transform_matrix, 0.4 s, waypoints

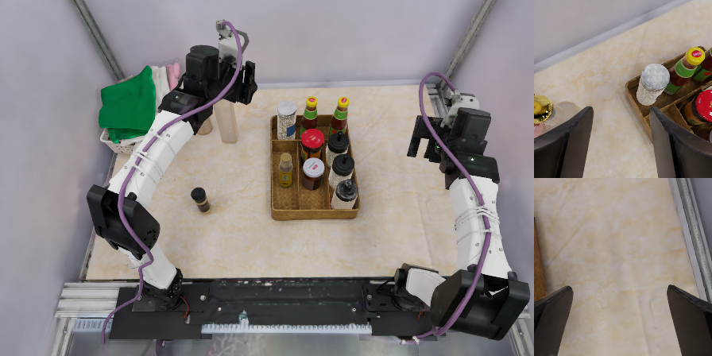R 328 -378 227, 79 -17 -59, -20 -98 0, 87. L 468 98 323, 82 -44 -37, -48 -88 0, 54. Camera -175 13 952, 50 4 -87, 1 -100 -4
right matrix: 0.579 -0.205 0.789 0.328 -0.118 -0.979 -0.167 -0.378 0.807 0.004 -0.591 0.227; gripper: 0.087
left matrix: 0.323 -0.477 0.817 0.468 -0.172 -0.879 -0.445 0.098 0.931 0.003 -0.366 0.323; gripper: 0.054

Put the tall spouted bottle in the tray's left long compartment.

right matrix: 0.578 -0.207 0.789 0.328 -0.118 -0.978 -0.170 -0.378 0.807 0.005 -0.590 0.227; gripper: 0.088
left matrix: 0.271 -0.271 0.924 0.538 -0.082 -0.963 -0.258 0.170 0.959 -0.005 -0.283 0.366
